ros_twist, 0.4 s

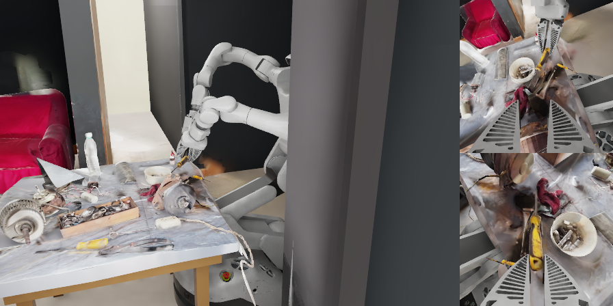R 227 -164 87, 32 27 -91, 81 -57 12, 26. L 279 76 187, 17 -62 -76, -94 12 -31, 54. Base. Camera 604 1684 800, -29 -89 -34, -95 31 0

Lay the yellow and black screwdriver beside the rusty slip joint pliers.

right_twist: {linear: {x: 0.045, y: 0.065, z: 0.054}, angular: {x: -0.07, y: -0.23, z: 0.63}}
right_gripper: {position: 0.000}
left_twist: {linear: {x: -0.014, y: -0.054, z: -0.015}, angular: {x: 0.00, y: 0.02, z: 0.00}}
left_gripper: {position: 0.056}
cmd_vel: {linear: {x: 0.000, y: 0.000}, angular: {z: 0.000}}
